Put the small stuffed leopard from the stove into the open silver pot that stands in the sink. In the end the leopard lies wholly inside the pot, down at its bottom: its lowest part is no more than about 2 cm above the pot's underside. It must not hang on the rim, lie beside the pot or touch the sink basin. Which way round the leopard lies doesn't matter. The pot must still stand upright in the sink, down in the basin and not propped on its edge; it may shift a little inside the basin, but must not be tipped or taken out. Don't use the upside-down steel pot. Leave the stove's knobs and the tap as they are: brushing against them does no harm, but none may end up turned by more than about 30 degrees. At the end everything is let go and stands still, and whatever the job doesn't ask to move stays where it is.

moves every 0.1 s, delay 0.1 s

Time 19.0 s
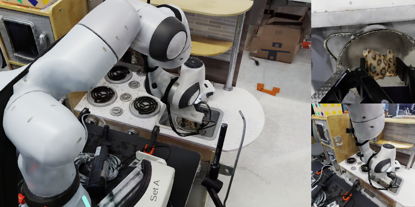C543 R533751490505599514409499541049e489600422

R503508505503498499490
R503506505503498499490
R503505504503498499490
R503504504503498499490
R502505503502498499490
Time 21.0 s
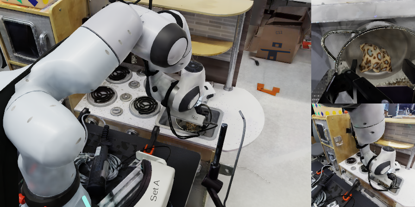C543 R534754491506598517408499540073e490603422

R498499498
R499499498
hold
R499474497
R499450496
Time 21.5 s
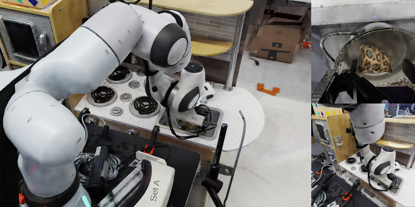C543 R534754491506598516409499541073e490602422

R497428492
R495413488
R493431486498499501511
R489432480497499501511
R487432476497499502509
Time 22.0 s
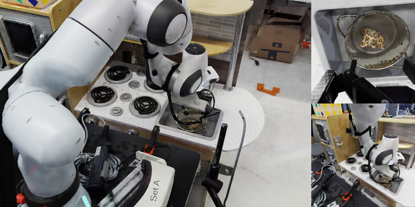C543 R535733492508598518409500541079e488586418

R488449479497500502500
R490464482498500502500
R492481487
R494492490
R496497493
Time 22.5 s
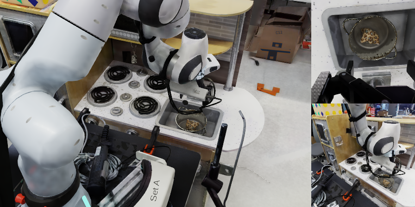C543 R533719487507598518409499541084e485572413

R498497496
R499495498
R500495499
R500496499
R500498500
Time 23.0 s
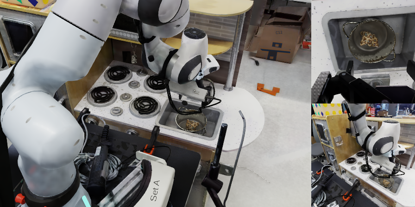C543 R532718486506598517409499540084e485571413

hold
hold
hold
hold
hold
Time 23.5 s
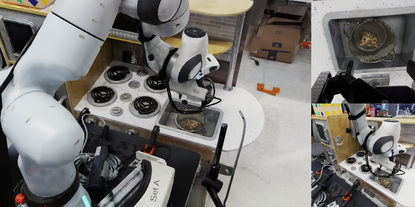C543 R532718486506598516409499540084e484570412

hold
hold
hold
hold
hold
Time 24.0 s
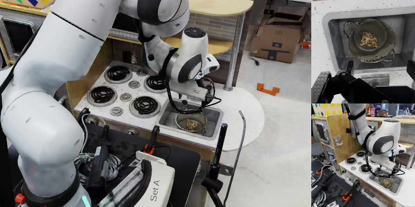C543 R532718486506598516409499540084e484570412

hold
hold
hold
hold
hold
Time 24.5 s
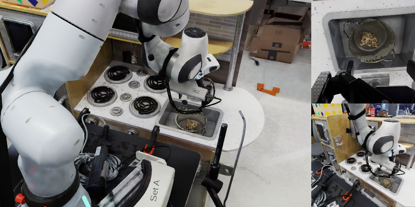C543 R532718486506598516409499540084e484570412

done
